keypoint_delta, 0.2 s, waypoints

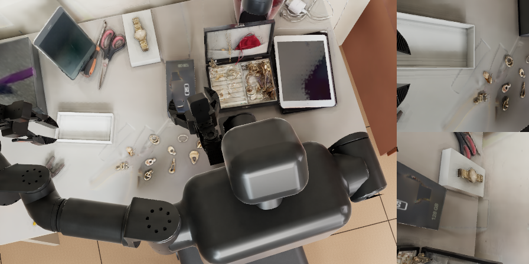R -31 1386 492, -32 50 80, 93 0 37, 94. L -421 1400 376, 61 79 -4, -6 -1 -100, 33. Camera 1497, 0 97 26, 100 0 0

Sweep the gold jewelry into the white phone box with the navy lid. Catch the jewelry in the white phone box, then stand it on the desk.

R493500498501500502501500501 L500500499502500507501499498
